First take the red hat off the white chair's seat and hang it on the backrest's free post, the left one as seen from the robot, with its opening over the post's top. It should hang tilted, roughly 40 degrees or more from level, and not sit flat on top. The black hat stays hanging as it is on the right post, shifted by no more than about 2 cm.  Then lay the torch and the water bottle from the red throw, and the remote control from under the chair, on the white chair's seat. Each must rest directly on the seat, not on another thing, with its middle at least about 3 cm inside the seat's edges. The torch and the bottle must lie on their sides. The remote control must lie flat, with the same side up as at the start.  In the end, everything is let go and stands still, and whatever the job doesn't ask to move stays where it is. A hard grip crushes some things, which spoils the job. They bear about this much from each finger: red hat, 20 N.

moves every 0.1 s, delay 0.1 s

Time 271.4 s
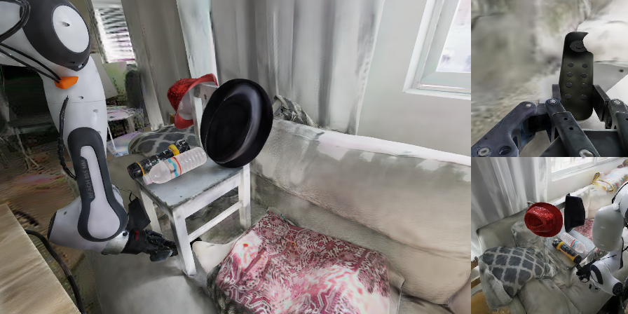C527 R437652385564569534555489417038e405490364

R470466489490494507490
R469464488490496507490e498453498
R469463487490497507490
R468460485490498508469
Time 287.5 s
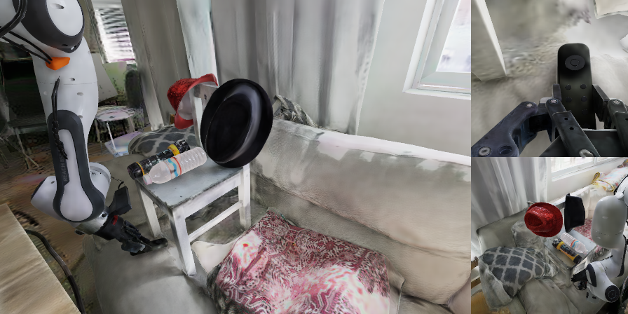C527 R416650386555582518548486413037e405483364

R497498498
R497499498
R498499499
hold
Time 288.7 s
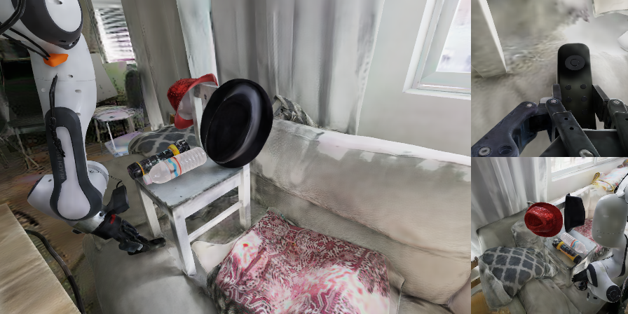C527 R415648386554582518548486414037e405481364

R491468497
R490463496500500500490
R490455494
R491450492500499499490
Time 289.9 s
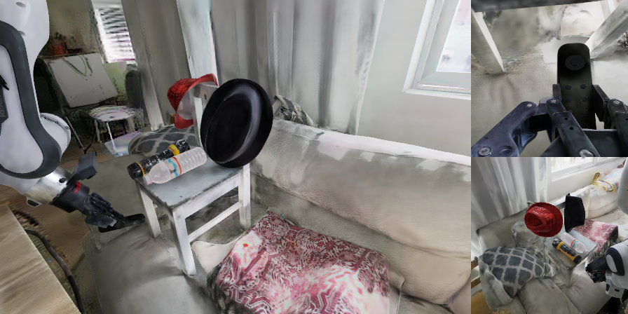C527 R411609373553582522552489415037e402443353

R528440469506496497490
R532441471506495497490
R542444483508494496490
R550447495508494495490
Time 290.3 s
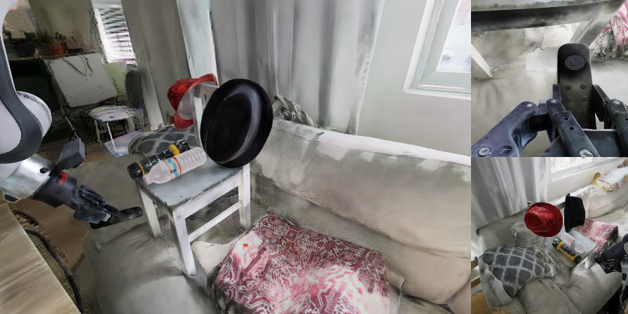C527 R418595362553580527555491417037e403428342

R557455513509494495490
R559463526509494496490
R556474535508494497490
R553483539507495498490
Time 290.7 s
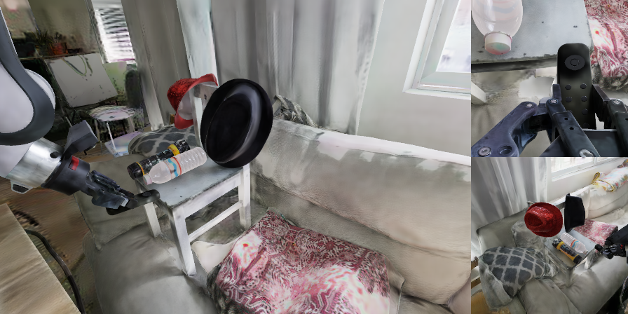C527 R433583363555576536560495420037e406419330

R547494541505496498490
R544502543505496499490
R537511539503496499490
R534520535502496500490
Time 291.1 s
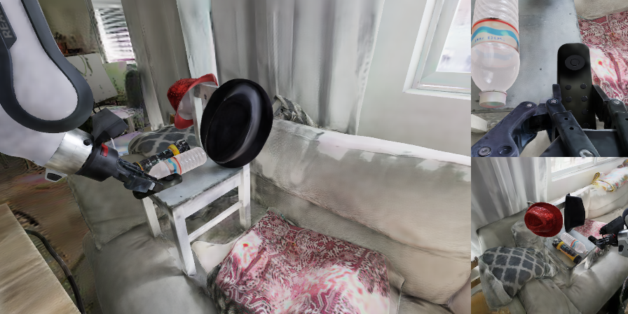C527 R446579372555572543563499422037e410418328

R527528528
R523532523
R518531519
R515528516501499500490
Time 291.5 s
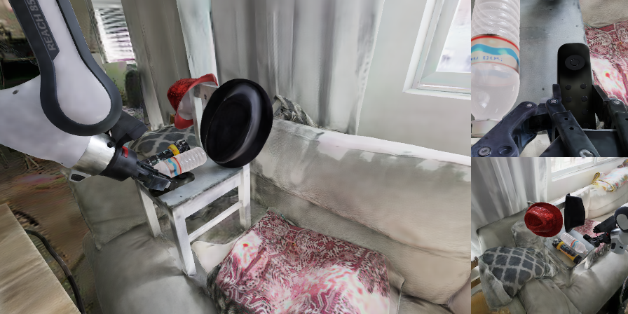C527 R451583377554571545564500423037e414423332

R513523514
R512518513
R511513512
R511509512
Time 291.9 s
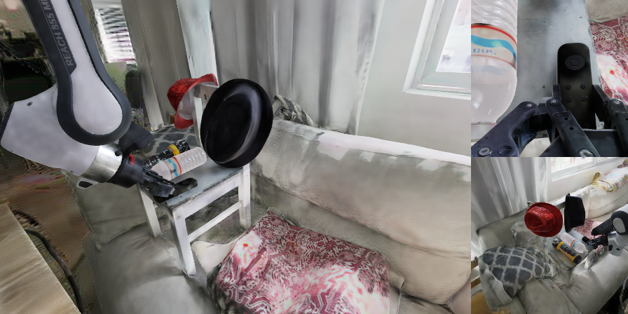C527 R452588378553572545564500423037e417427336

R510507512
R510506512
R509506509
R506505505
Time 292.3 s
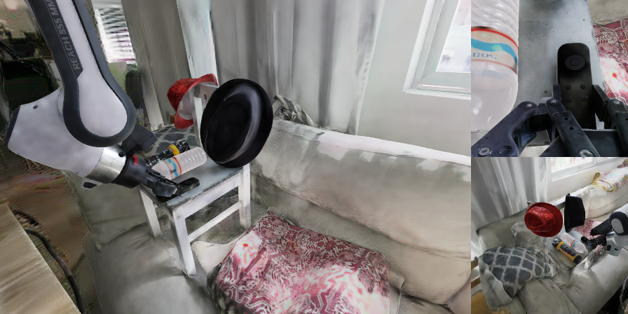C527 R454589380554571546565500424037e417428337

R504504502
hold
hold
R499498500
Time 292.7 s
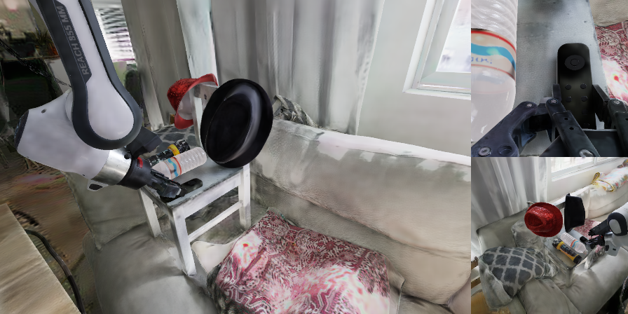C527 R455590381554570546565500424037e419430338

R499498499
R499499499500500500514
R499499499500500500512
R499499499500500500512
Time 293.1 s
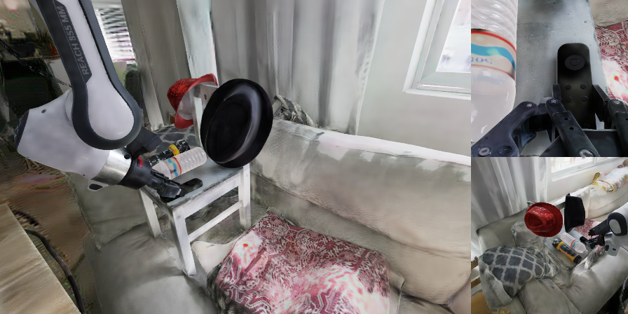C527 R455590381554570546565500424042e419430338

R499499499500500500506
R497492498
R495484496
R490473492
R486464489
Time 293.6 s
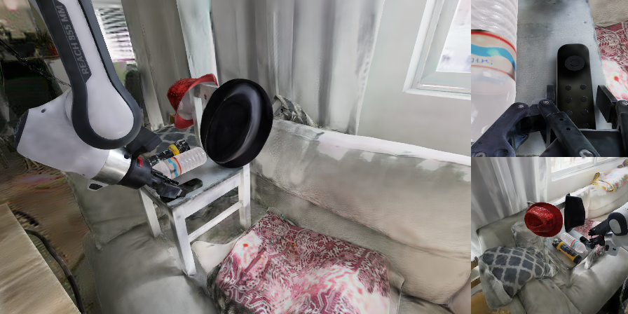C527 R455589381554570547565500424049e418428337

R481454484
R477448481
R476447479
R476448478
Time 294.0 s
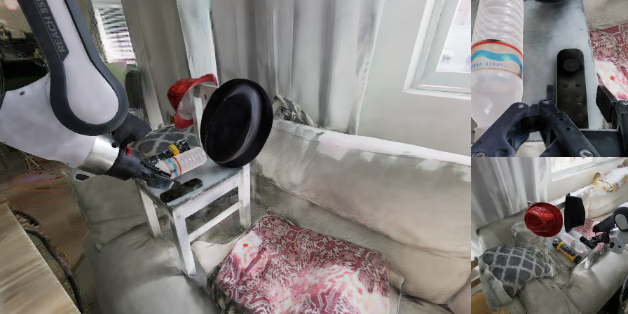C527 R451581378553570547565502424049e414422331

R478453479
R481459481
R486470485
R491479490
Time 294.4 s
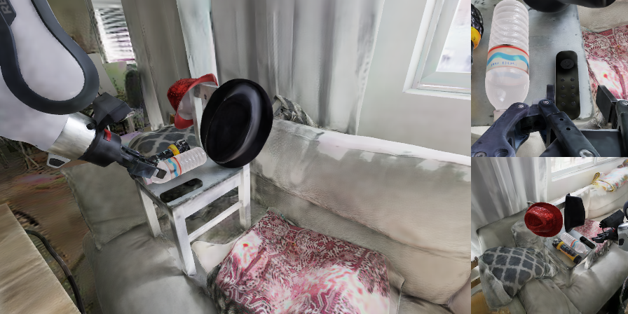C527 R446569374553570547565502424049e408413319

R494487493
R496492495
R496494495
R496495496
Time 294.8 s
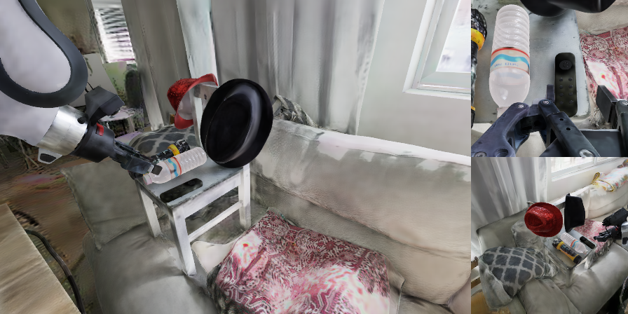C527 R445567373554570548565502424049e406411316

R497495497
R498495498
R500497499
R501498499
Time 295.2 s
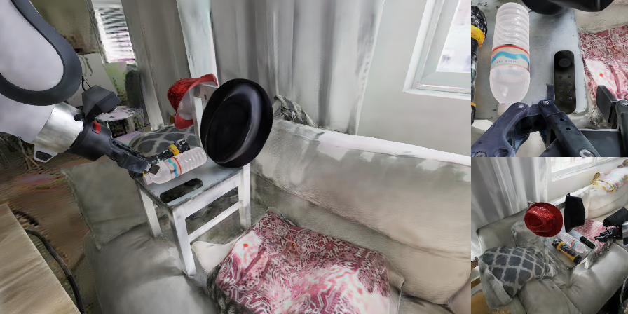C527 R444566372554570546565500424049e405410314

hold
hold
hold
hold
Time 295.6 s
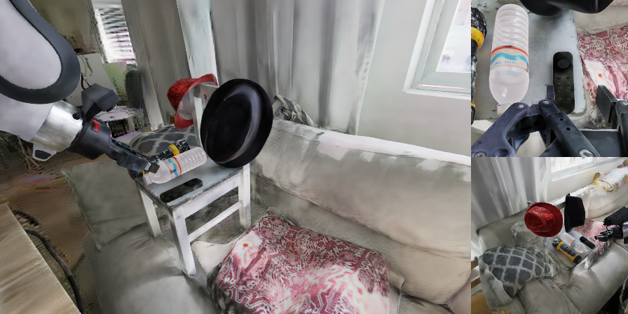C527 R444565372554570546565500424049e405410313

hold
hold
hold
hold
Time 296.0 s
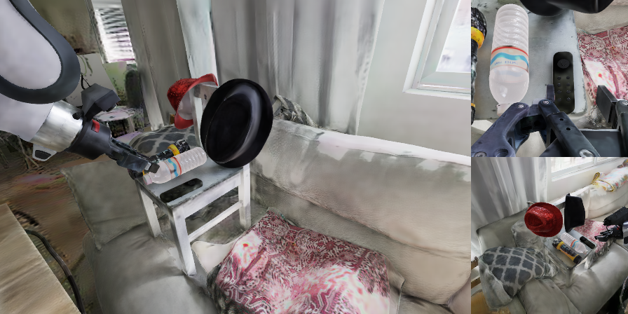C527 R444565372554570546565500424049e405410313

hold
hold
hold
hold
